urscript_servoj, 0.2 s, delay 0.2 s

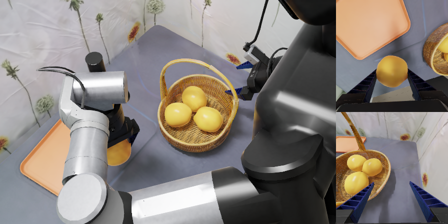R joints 49 -20 13 -141 -7 30 -89, 238 -229 103, 80 10 -59, 13 -99 1, 103. L joints -64 54 -57 -95 74 86 62, 382 178 130, 2 -4 -100, -44 -90 3, 77. Camera 42 450 968, 29 -45 -84, -84 -55 0
servoj([0.8477, -0.3559, 0.2263, -2.4671, -0.1245, 0.5187, -1.5488]) # right
rq_move(0) # right
servoj([-1.1101, 0.9364, -0.9962, -1.6631, 1.2964, 1.5016, 1.0788]) # left
rq_move(66) # left

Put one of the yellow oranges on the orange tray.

servoj([-1.0782, 0.9684, -0.9511, -1.4675, 1.3057, 1.4415, 1.0193]) # left
rq_move(111) # left
